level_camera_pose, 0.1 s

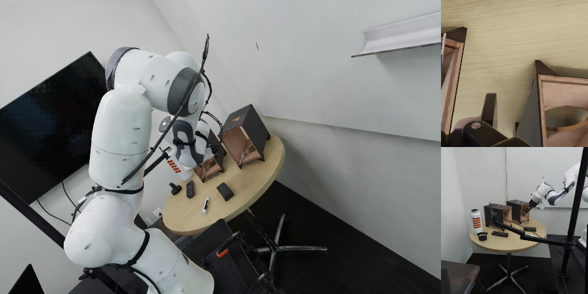R -334 419 1046, -3 83 55, -100 -1 -5, 84. Camera 579, -22 34 92, 84 54 0
R416605512497583555400499495084

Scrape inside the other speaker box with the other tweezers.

done
